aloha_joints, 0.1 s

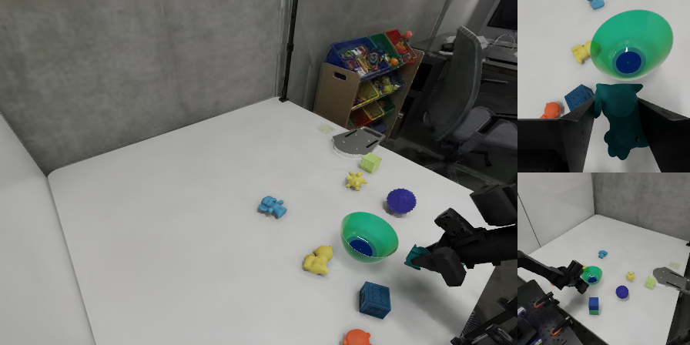R joints -12 106 43 6 -21 -1, 386 -19 135, 57 24 -78, 1 -96 -29, 39. Camera 397 470 644, 57 -51 -65, -65 -76 3
[-0.211, 1.850, 0.750, 0.105, -0.365, -0.018, 0.46]

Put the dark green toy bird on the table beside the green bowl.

[-0.210, 1.875, 0.750, 0.130, -0.364, -0.019, 0.33]
